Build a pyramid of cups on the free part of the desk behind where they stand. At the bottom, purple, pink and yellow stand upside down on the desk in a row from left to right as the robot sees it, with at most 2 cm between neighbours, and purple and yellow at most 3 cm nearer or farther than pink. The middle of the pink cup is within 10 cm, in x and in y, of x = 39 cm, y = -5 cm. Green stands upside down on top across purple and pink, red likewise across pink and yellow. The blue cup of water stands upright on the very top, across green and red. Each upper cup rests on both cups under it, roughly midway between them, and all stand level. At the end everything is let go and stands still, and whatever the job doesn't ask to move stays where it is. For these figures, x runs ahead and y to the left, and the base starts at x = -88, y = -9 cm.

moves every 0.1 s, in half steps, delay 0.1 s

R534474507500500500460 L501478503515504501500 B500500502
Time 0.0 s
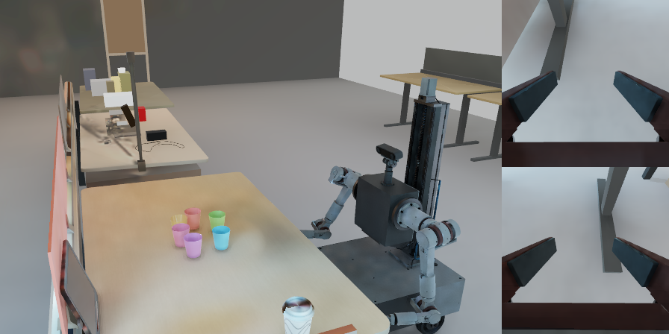C521 R479879794430566473463499593079e616838852 L568890616432568473464501593078e708840662 E500512

R571454515500500500460 L507456503526508504500
R585448518500500500460 L508442495528508506500
R587448519500500500478 L509446499528508505500
R585446518500500500494 L507446498529508503500
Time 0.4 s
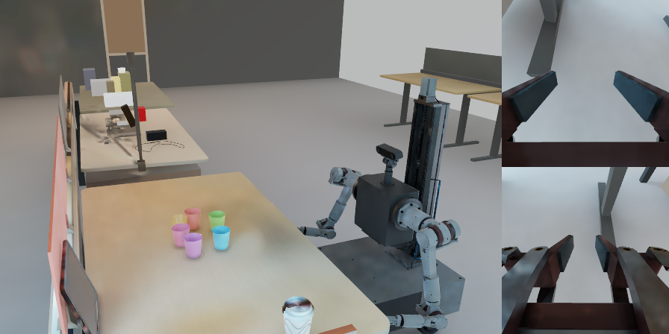C521 R493868796430566472463499593031e624839856 L569882619429570491468479593078e710838650 E500512

R584446520 L508444497528508505500
R583446519 L508444497528508505500
R583446519 L510448497528508505500
R584446520 L508446497528508505500
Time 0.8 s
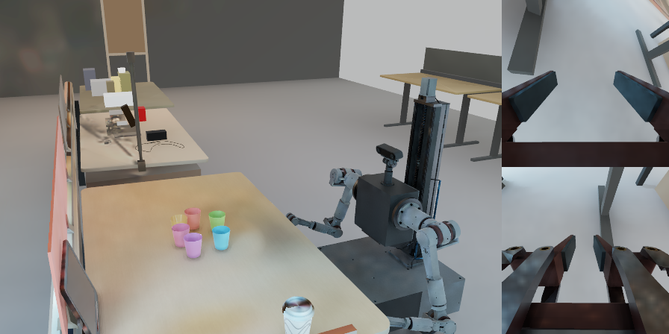C521 R510856800430566472462499593028e636840861 L570871620427567512474456586078e712833635 E500512

R584446520 L508448497528508505500
R581446519 L507444498530508505500
R579444518 L509446499530508505500
R557448514494496498500 L514438508530508505500
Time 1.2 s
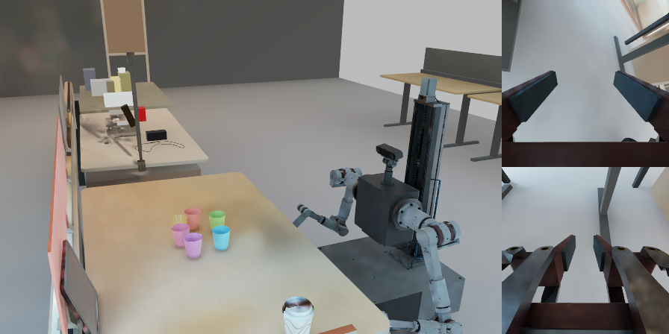C521 R525845803430566473463499593028e644839865 L570860622425560529481438576078e712828625 E500512

R531468508496500499500 L513460505516504502500
R517484511504506500500e545452490 L506488496
R525476503496498499500e570452458 L513468510514504501500
R523474502498498499500 L513468511514504501500
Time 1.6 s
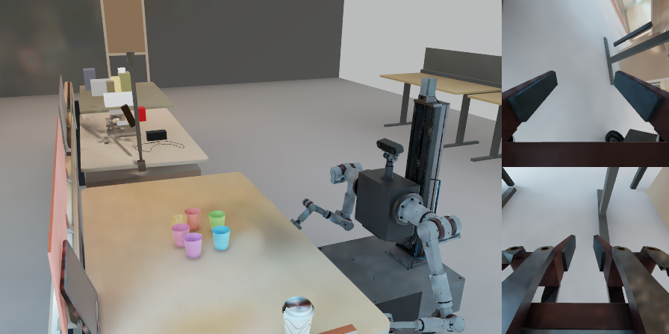C521 R533837806430566472463500593028e652831867 L572851622425553539485428568078e713820623 E500512

R518486509503508497500 L506488496
R511468498498500499500e543454446 L519462518510504502500
R511466500500500500500e541450445 L518464520510504502500
R509462505498502499500 L522452521514504503500
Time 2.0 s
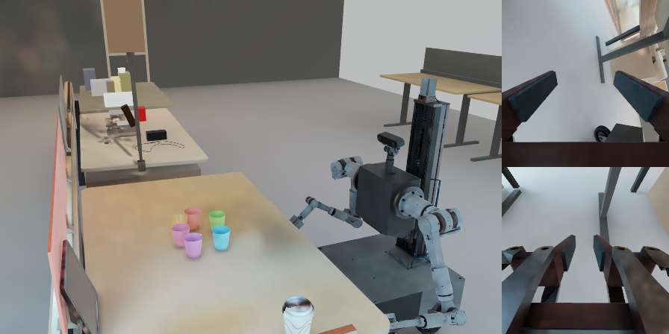C521 R536831806430565471462500592028e664820858 L574844626426547547488421560078e713811625 E500512

R513466501501502498500 L519464518513502501500
R507460505501502498500e519446467 L522454521514502501500
R507468498501500498500e516458463 L519466518510504502500
R501462503498502499500 L524454522514504503500
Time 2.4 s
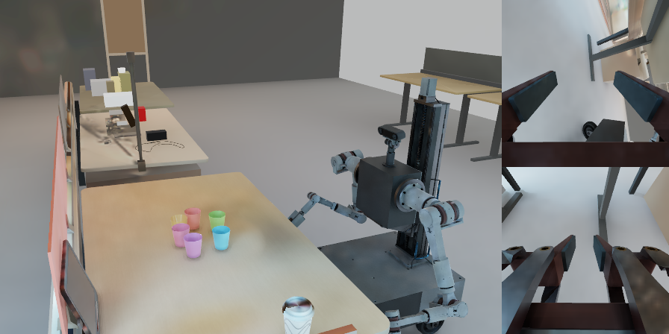C521 R537824806430565471462500592028e667811854 L577836631426541553489415551078e715804627 E500512

R504470500501502498500 L519466518510502502500
R502462501501500498500 L523454524514504503500
R503470499501500498500 L519466518510504502500
R499462502500500500500 L524456522513504501500
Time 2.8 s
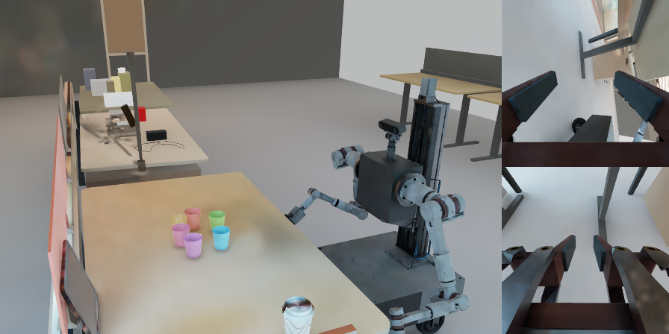C521 R537816806430566472463500593028e668803852 L581826636427533560493409542078e717797630 E500512

R504470501500502500500 L519468518510502502500
R502460501500500500500 L523454524514502503500
R504470501501500498500 L520466521510504502500
R502460501500500500500 L523456524514504501500
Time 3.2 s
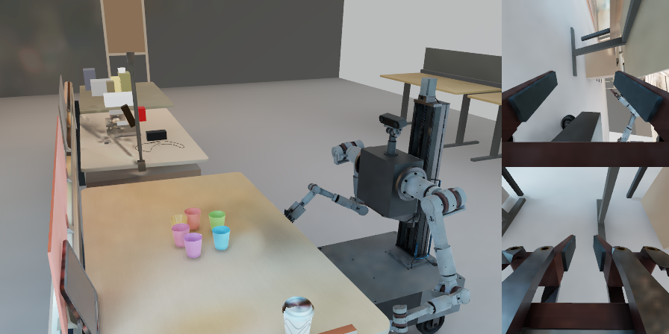C521 R537809806430565471463500593028e668797852 L584819641427526563495406533078e718792633 E500512

R504470500501502498500e509462488 L517466517513502501500
R502462501500502500500 L523454524514504503500
R503468499500500500500 L519466518510504502500
R502462501 L522454526514504503500
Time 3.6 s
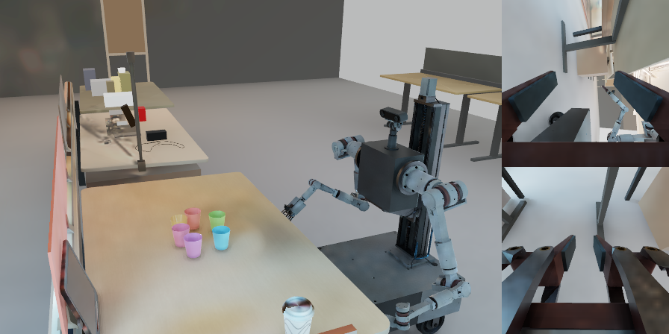C521 R537801806430565472463500593028e669788851 L588809646429517569498403522078e719785636 E500512

R504470501 L519466518510502502500
R500458500498500499500 L524450527514504501500
R504466501501502498500 L518462520512502502500
R501456503500500500500 L524450527516504504500
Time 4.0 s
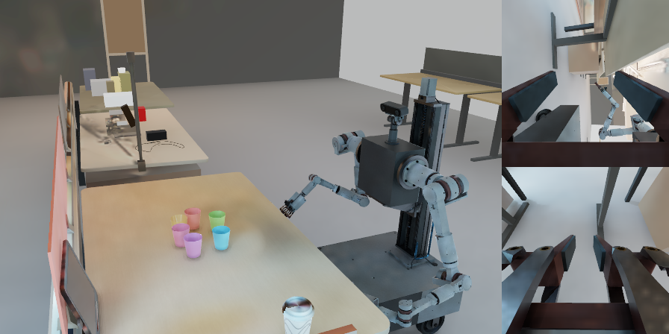C521 R537794807430566472463500593028e668781851 L592800652431509572500401512078e720779640 E500512

R504464500501500498500 L519462518512504502500
R501458503500500500500 L517448517510502502500
R504466500500502500500 L513460511506502500500
R502458501500500500500 L514444514508502501500
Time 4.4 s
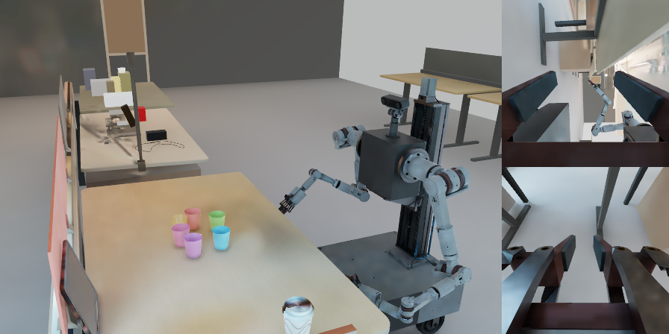C521 R537786806430565471462500593028e668774851 L594791655432501573502400504078e721773643 E500512

R504466501501500498500 L511460511506502500500
R499456502500500500500 L508446507
R504464500501502498500 L506460502
R502458501498500499500 L507442505
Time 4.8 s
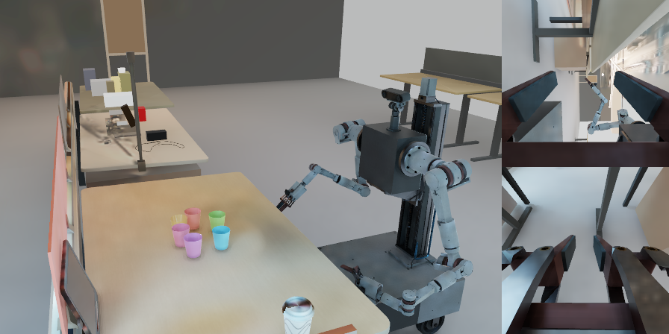C521 R537778807430566472463500593028e668765851 L596780658433498574502400499078e722764644 E500512

R504466500501500498500 L505460504
R499456504500500500500 L503440503502500501500
R504460500500502500500 L504458501
R499452502500500500500 L504436501
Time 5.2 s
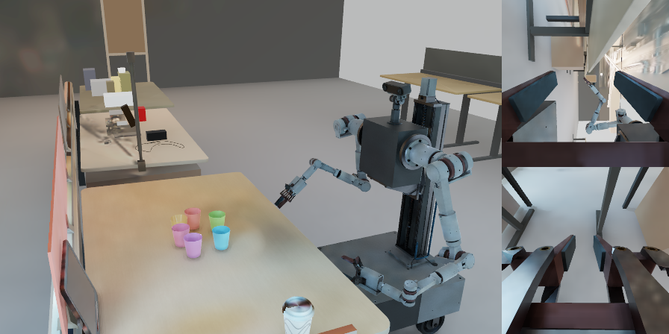C521 R537770806430565471462501592028e668758851 L596771659433497574502400498078e722757645 E500512

R505462498501500498500 L503454499
R500454504500502500500 L504442501
R506464500501502498500 L504460501
R502456501501500498500 L504442501501500503500
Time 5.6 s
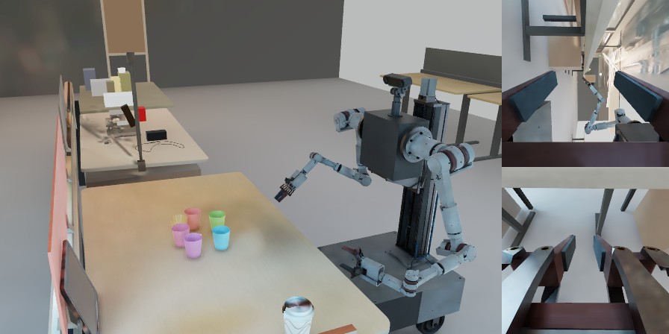C521 R537760806430565472463500593028e668748851 L596758660433496574502400497078e723747646 E500512

R504464500501500498500 L503460499
R500458500500500500500 L502446501
R504466501501502498500 L502460501
R501458503500500500500 L504444501
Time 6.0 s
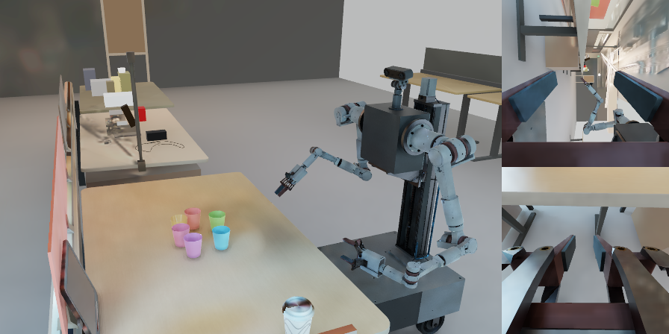C521 R537752806430566472462500593028e668739851 L596748660433495574503400495078e723739646 E500512

R504464500500500500500 L504460500
R500454500498500499500 L503438503500502500500
R504462501501502498500 L502456501
R499452502500500500500 L504436501
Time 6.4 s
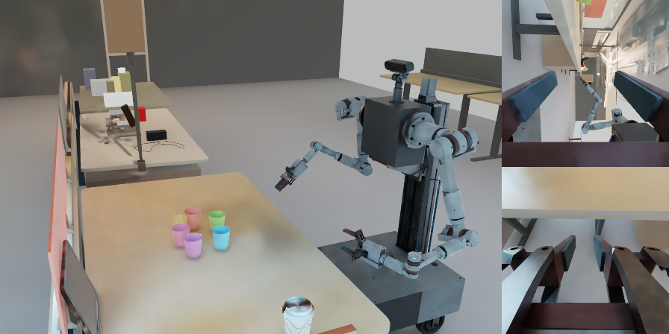C521 R537745806430565471462501592028e668732851 L596739661433495574502400495078e723732646 E500512

R505462498501502498500 L504456500
R501456503500502500500 L504442501501500503500
R505464498501500498500e506456502 L502460501
R501456503500500500500 L502444501
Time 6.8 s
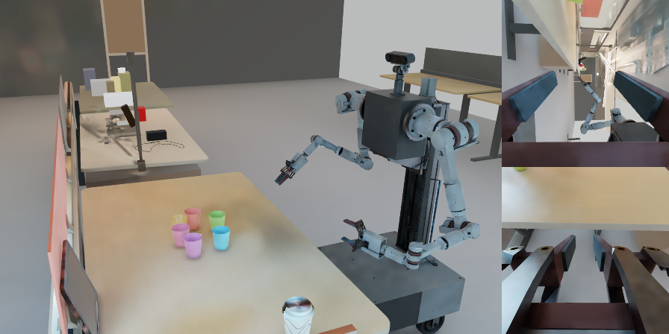C521 R537735806430565472463500593028e668722851 L596727661434493574503400494078e723722646 E500512

R504464500500500500500 L502460501
R500456500498500499500 L503438503
R504462501501502498500 L504456501
R501450503500500500500 L504436501500502500500
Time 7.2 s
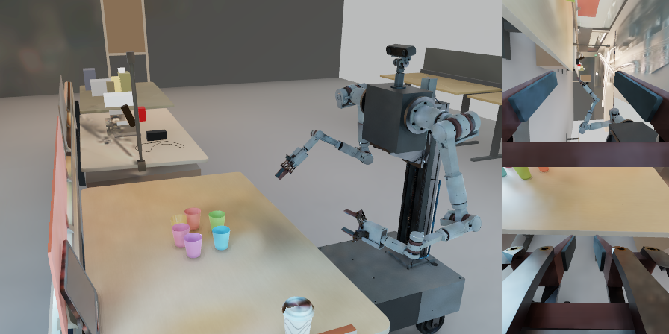C521 R537728806430565471462501593028e668715851 L596717662434493575503400494078e723715647 E500512

R507460498501500498500 L503456499
R502456501501500498500 L502444501
R504464500501502498500 L502460501
R499456502500500500500 L504442501501500503500
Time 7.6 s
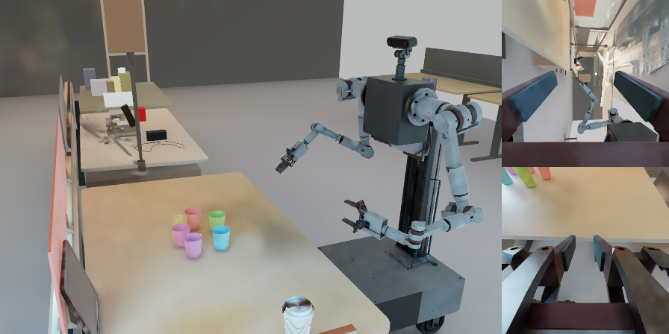C521 R537718806430566472462500593028e668705851 L595705662434492575503400492078e722705647 E500512

R504464500500500500500 L503460499
R501458503500500500500 L503444503
R506468500501502498500 L502460501
R502458501500500500500 L504444501
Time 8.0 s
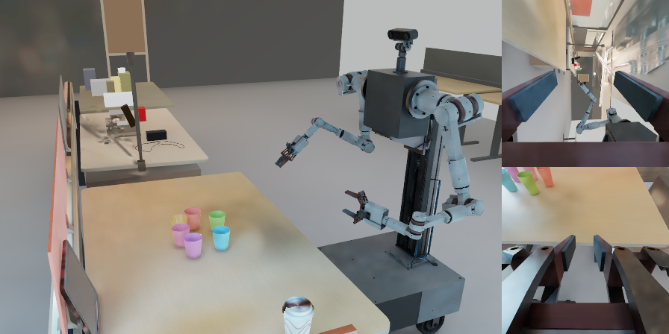C521 R537709806430565472462500593028e668697852 L595695663434491575503400491078e722697647 E500512

R504464500501500498500 L502460501
R505484504 L504484501
R504498500 L503502497
L503502497
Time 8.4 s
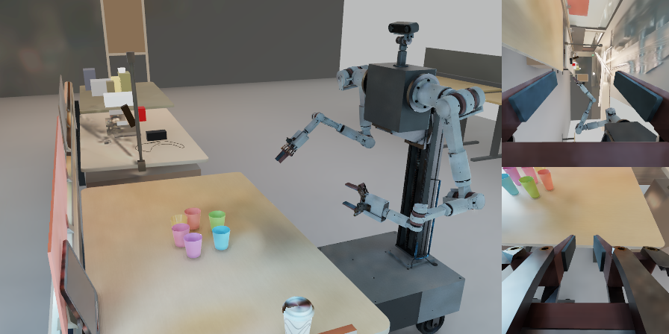C521 R537704807430566472463499593028e668691851 L595688663434491575503400491078e722691647 E500512

L504502500
L504502500
hold
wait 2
E500692
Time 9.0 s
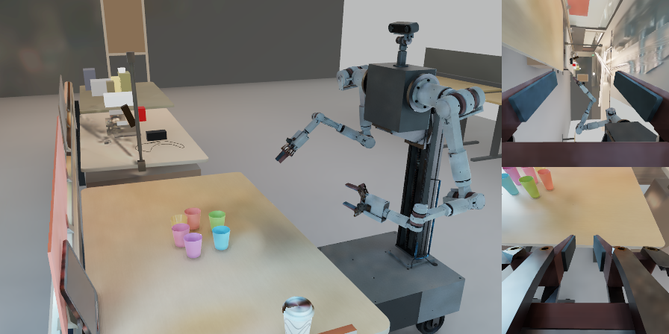C521 R537704806430566472463499593028e668691851 L595688663434491575503400491078e722691647 E500516

E500692
E500649
E500579
E500522
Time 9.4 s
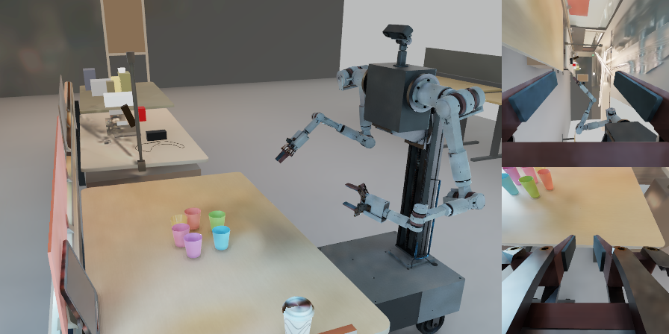C521 R537704806430566472463499593028e668691851 L595688663434491575503400491078e722691647 E500546

hold
hold
B505500500
B510500500
B515500499
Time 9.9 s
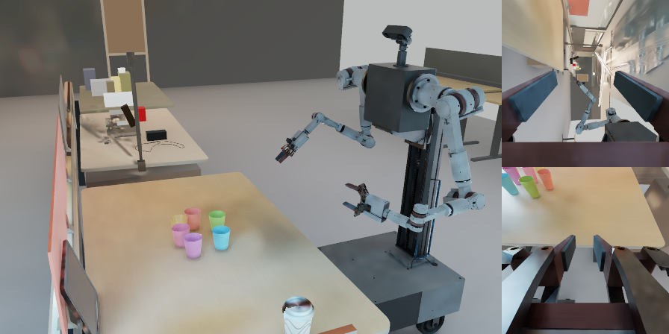C521 R537704806430566472463499593028e668691851 L595688663434491575503400491078e722691647 E500550

B518500500
B520500500
B520500500
B520500500
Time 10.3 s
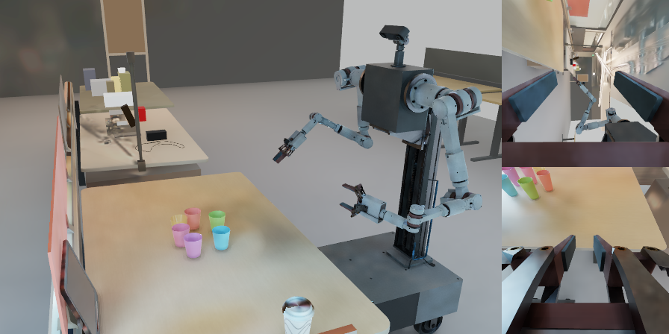C521 R533704805430566472463499593028e664691850 L591688661434491575503400491078e718691646 E500550

B520500500
B520500500
B519500500
B519500500
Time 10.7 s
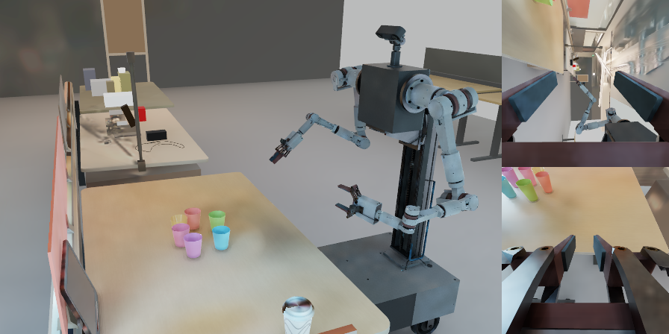C521 R528704803430566472463499593028e660691848 L586688659434491575503400491078e714691644 E500550

B519500500
B519500500
B520500500
B520500500
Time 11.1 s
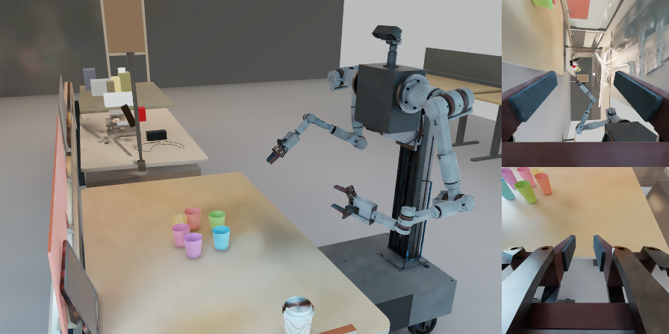C521 R524704801430566472463499593028e655691846 L582688658434491575503400491078e709691642 E500550

B520500500
B520500500
B520500500
B520500500
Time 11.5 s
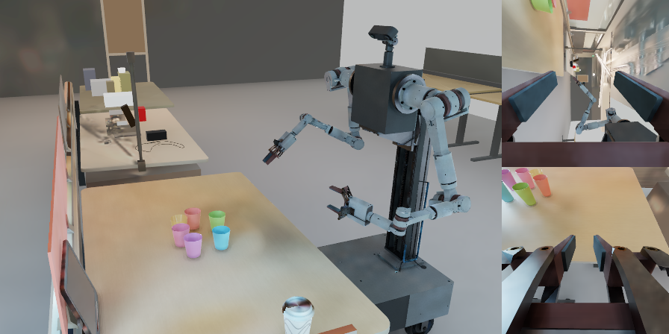C521 R519704799430566472463499593028e650691844 L577688656434491575503400491078e704691641 E500550

B520500500
B519500500
B519500500
B519500500
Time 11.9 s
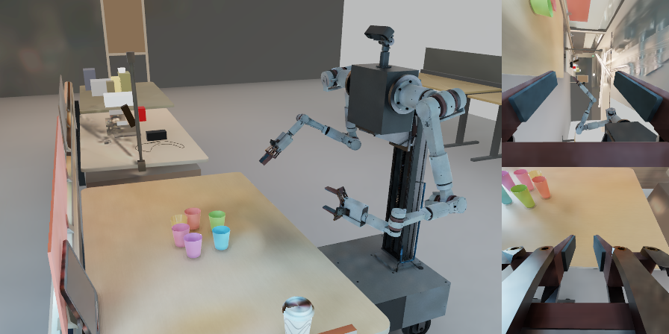C521 R515704798430566472463499593028e646691842 L572688654434491575503400491078e700691639 E500550

B519500500
B520500500
B520500500
B520500500
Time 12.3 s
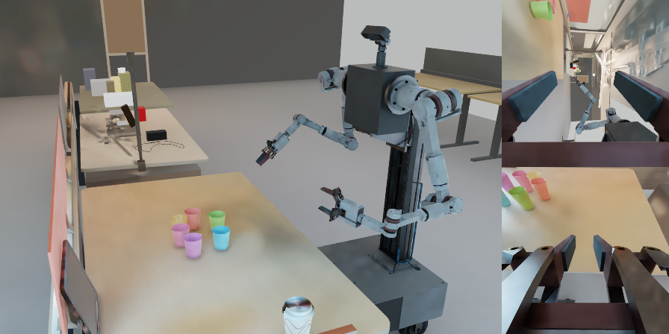C521 R510704796430566472463499593028e641691841 L568688652434491575503400491078e695691637 E500550

B520500500
B520500500
B519500500
B519500500
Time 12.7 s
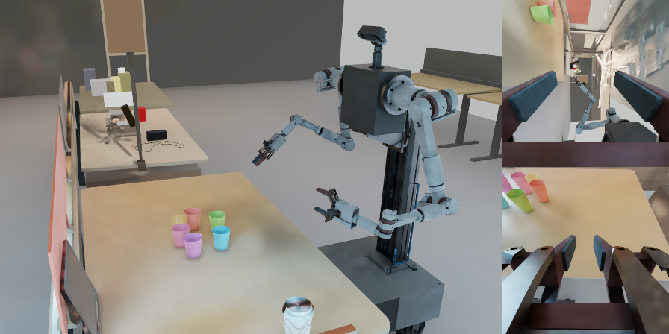C521 R505704794430566472463499593028e636691839 L563688650434491575503400491078e691691635 E500550

B519500500
B520500500
B520500500
B520500500
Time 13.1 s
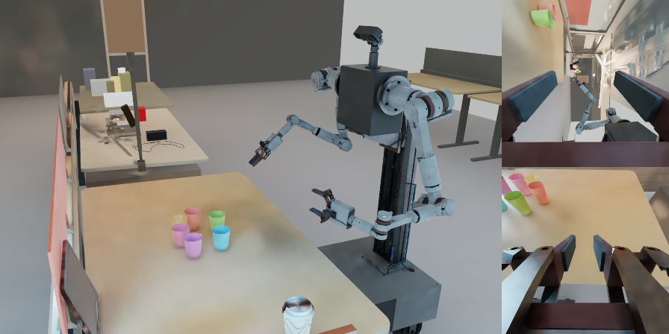C521 R501704793430566472463499593028e633691837 L559688649434491575503400491078e687691634 E500550

B520500500
B519500500
B519500500
B519500500
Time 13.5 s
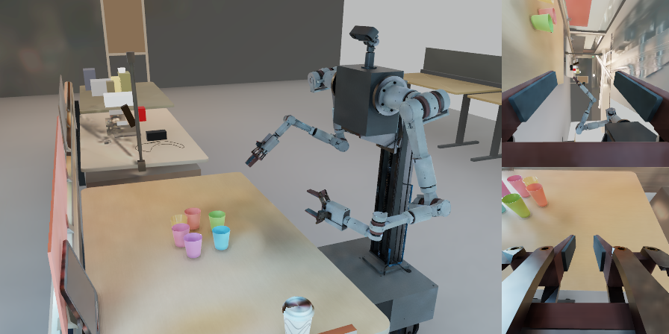C521 R496704791430566472463499593028e627691835 L554688647434491575503400491078e681691632 E500550

B519500500
B520500500
B520500500
B520500500
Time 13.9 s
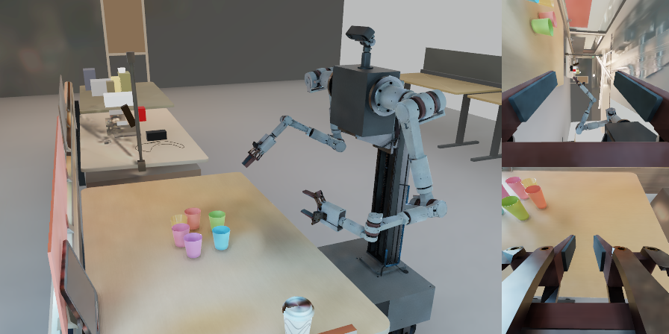C521 R492704789430566472463499593028e623691833 L550688645434491575503400491078e677691630 E500550

B520500500
B520500500
B520500500
B520500500
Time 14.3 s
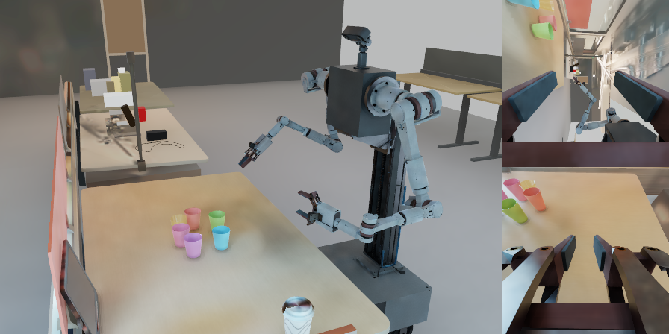C521 R488704787430566472463499593028e619691832 L545688643434491575503400491078e673691628 E500550

B519500500
B519500500
B519500500
B519500500
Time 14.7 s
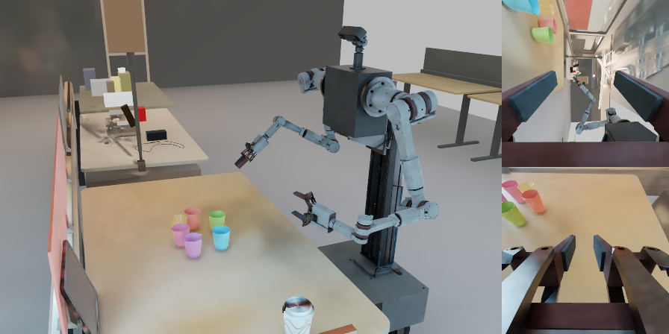C521 R482704785430566472463499593028e613691830 L540688641434491575503400491078e668691626 E500550

B520500500
B520500500
B520500500
B520500500
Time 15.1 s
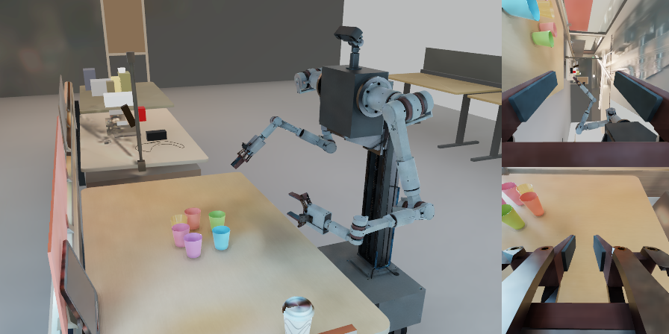C521 R478704784430566472463499593028e609691828 L536688640434491575503400491078e664691625 E500550

B520500500
B519500500
B519500500
B519500500
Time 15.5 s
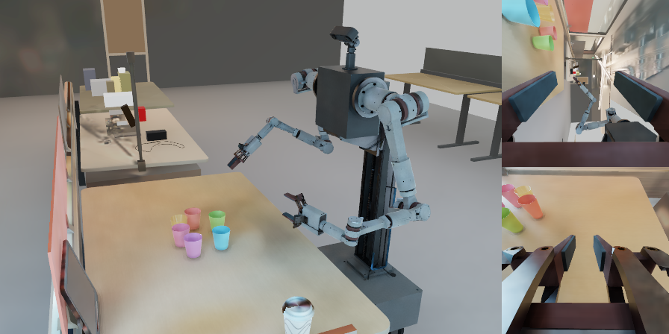C521 R473704782430566472463499593028e604691826 L531688638434491575503400491078e658691623 E500550

B520500500
B520500500
B520500500
B520500500
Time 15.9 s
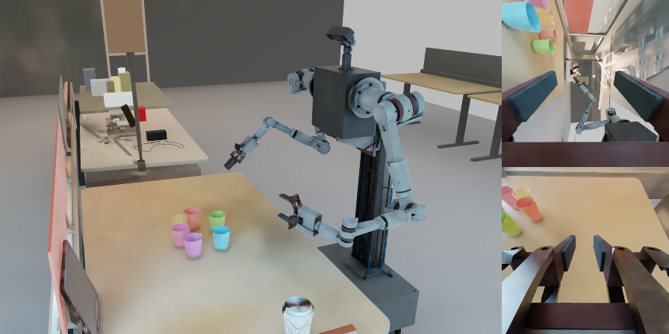C521 R469704780430566472463499593028e600691825 L526688636434491575503400491078e654691621 E500550

B520500500
B519500500
B519500500
B519500500
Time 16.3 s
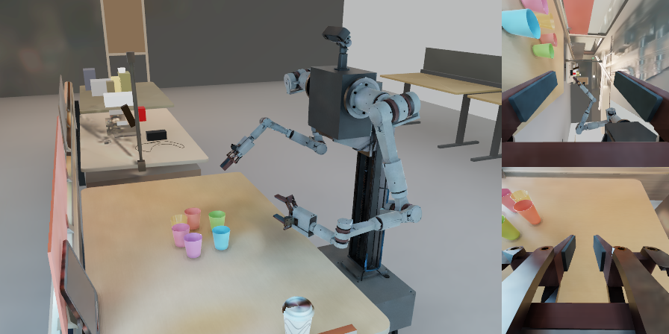C521 R464704778430566472463499593028e595691823 L522688634434491575503400491078e649691619 E500550

B520500500
B520500500
B520500500
B520500500
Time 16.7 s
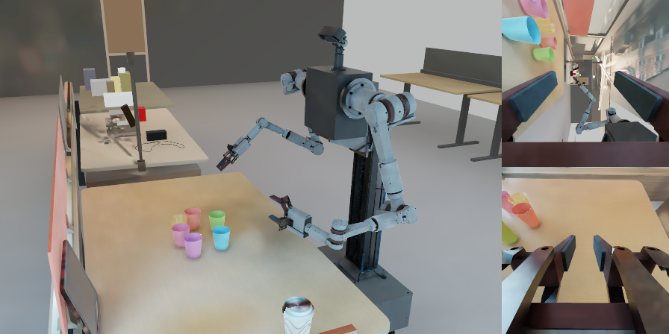C521 R459704776430566472463499593028e590691821 L517688633434491575503400491078e645691617 E500550

B520500500
B520500500
B519500500
B519500500
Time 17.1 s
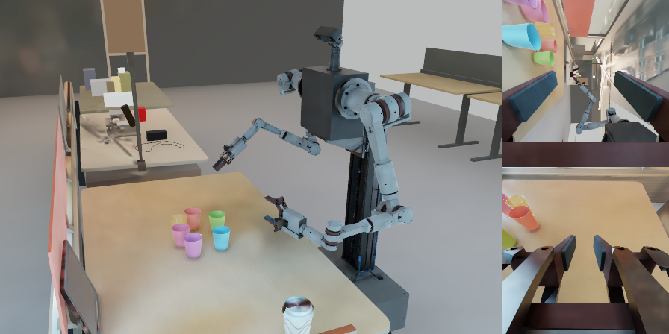C521 R455704775430566472463499593028e586691819 L513688631434491575503400491078e640691616 E500550

B519500500
B520500500
B520500500
B520500500
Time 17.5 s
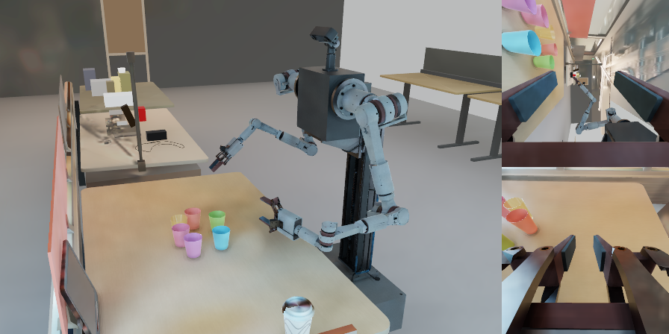C521 R451704773430566472463499593028e582691818 L509688629434491575503400491078e636691614 E500550

B520500500
B519500501
B519500500
B519500500
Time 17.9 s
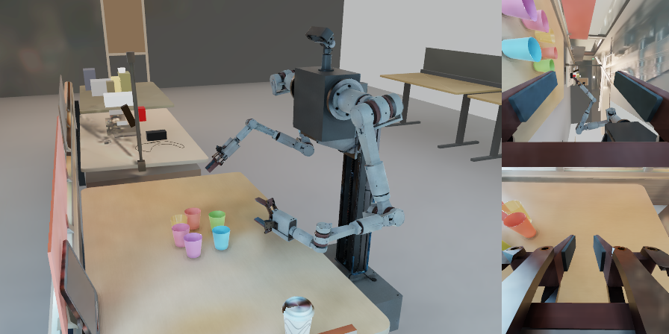C521 R445704771430566472463499593028e577691816 L503688627434491575503400491078e631691612 E500550

B520500500
B520500500
B520500500
B520500500
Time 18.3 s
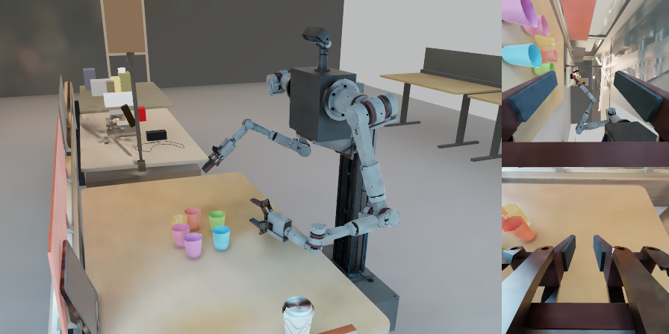C521 R441704769430566472463499593028e573691814 L499688626434491575503400491078e627691610 E500550

B519500500
B519500500
B519500500
B520500500
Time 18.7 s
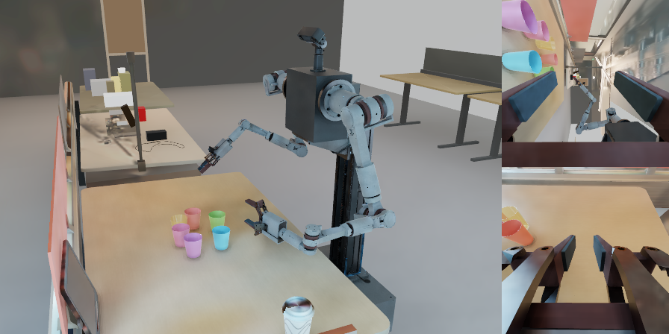C521 R436704767430566472463499593028e567691812 L494688624434491575503400491078e621691608 E500550

B520500500
B520500500
B520500500
B520500500
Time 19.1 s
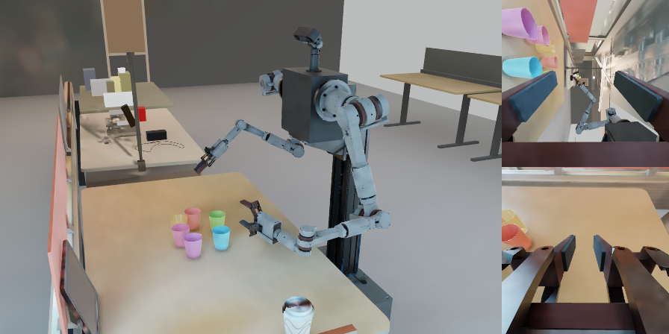C521 R432704766430566472463499593028e563691810 L489688622434491575503400491078e617691607 E500550

B519500500
B519500500
B519500500
B519500500
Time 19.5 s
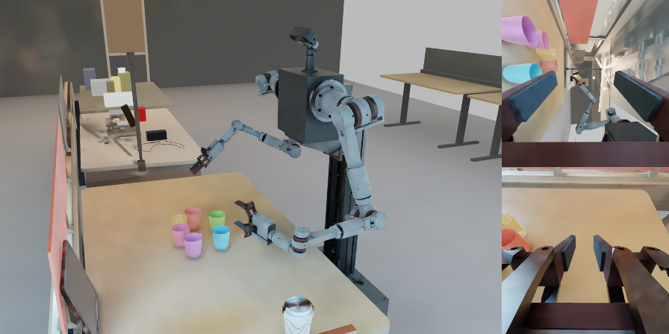C521 R427704764430566472463499593028e558691808 L485688620434491575503400491078e612691605 E500550

B520500500
B520500500
B520500500
B520500500
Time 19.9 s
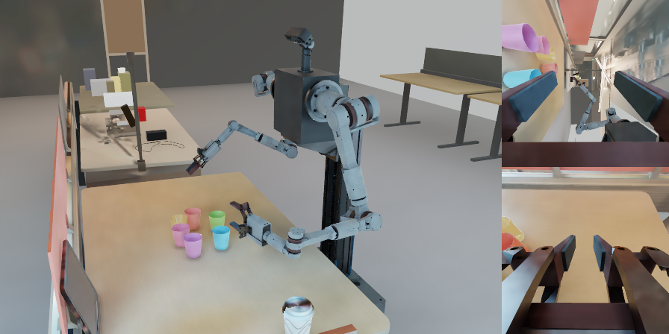C521 R422704762430566472463499593028e554691807 L480688618434491575503400491078e608691603 E500550

B520500500
B520500500
B519500500
B519500500
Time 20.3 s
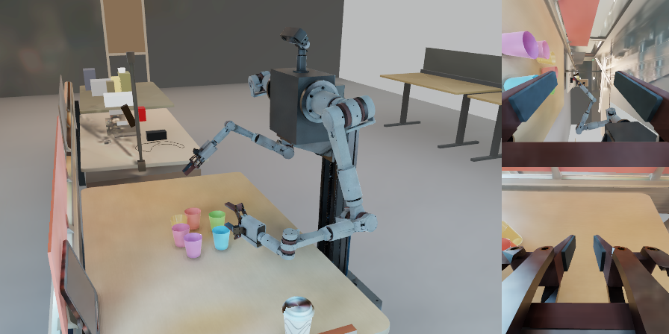C521 R418704760430566472463499593028e549691805 L476688616434491575503400491078e603691601 E500550

B519500500
B520500500
B520500500
B520500500
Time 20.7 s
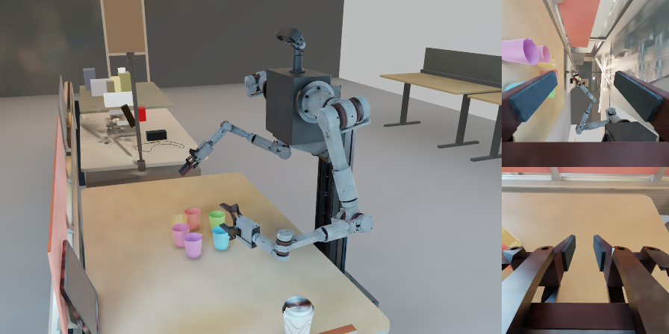C521 R413704758430566472463499593028e544691803 L471688615434491575503400491078e598691600 E500550

B520500500
B520500500
B519500500
B519500500
